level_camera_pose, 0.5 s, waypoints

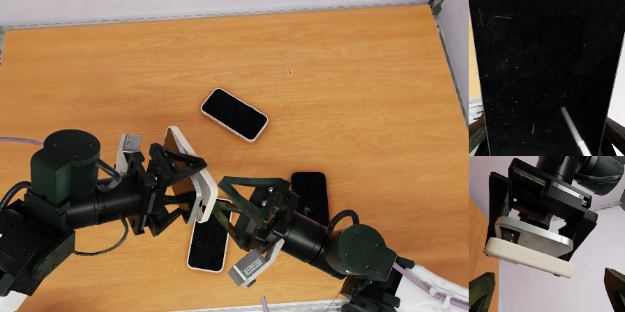R -17 528 133, -89 -13 43, 19 -97 11, 91. L -69 545 159, 81 50 31, 30 -81 50, 75. Camera 816, -1 94 35, 100 1 0
R496632283411487543519403511091 L483636290581550531530419550075

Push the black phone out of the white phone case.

R502645298432506574519405525092 L486646309563544564523410538060
